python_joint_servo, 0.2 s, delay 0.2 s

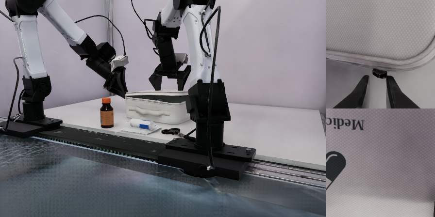R joints 43 112 90 -47 18 40, 338 -36 108, 46 1 -89, 0 -100 0, 85. L joints -12 84 41 -11 45 68, 303 145 88, 26 -78 -57, -94 -8 -32, 11. Camera -570 -490 237, 87 46 -19, 47 -88 0
right.servo_j([0.744, 1.952, 1.568, -0.829, 0.316, 0.692])
right.gripper.move(0.085)
left.servo_j([-0.210, 1.472, 0.708, -0.196, 0.781, 1.181])
left.gripper.move(0.011)

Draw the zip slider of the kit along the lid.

right.servo_j([0.744, 1.973, 1.550, -0.831, 0.302, 0.697])
right.gripper.move(0.086)
left.servo_j([-0.222, 1.449, 0.684, -0.169, 0.760, 1.127])
left.gripper.move(0.008)
